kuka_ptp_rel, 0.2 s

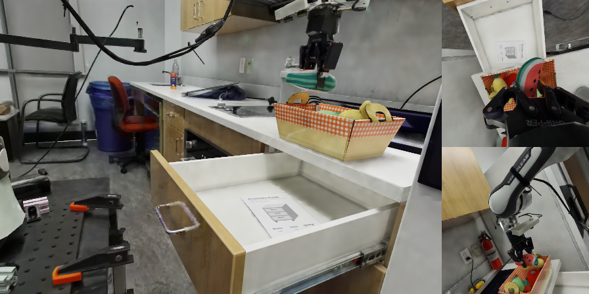R joints 9 26 -4 -86 2 112 12, 683 62 162, -1 0 -100, 14 99 0, 50. Camera 214 -472 177, 38 88 -28, 92 -38 6

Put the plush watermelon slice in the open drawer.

PTP_REL {A1 0.03, A2 0.03, A3 -0.06, A4 0.03, A5 0.04, A6 0.00, A7 -0.05}
GRIP(9.7)
